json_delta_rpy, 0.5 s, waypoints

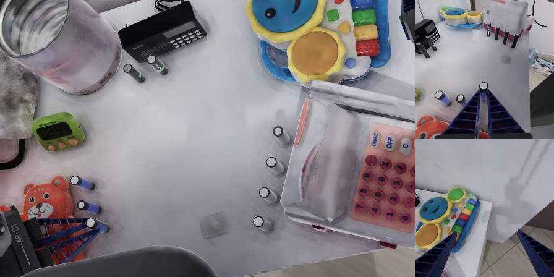R 436 -326 152, 78 20 -59, 25 -97 0, 103. L 261 184 56, 28 -85 -45, -94 -33 4, 13. Camera 93 -200 835, 30 24 -92, -16 -94 -30

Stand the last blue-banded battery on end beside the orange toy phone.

{"left": {"position": {"x": -5.6, "y": 6.5, "z": -19.6}, "rotation": {"roll": 2.9, "pitch": -0.8, "yaw": -1.6}, "grip": 0.00}}
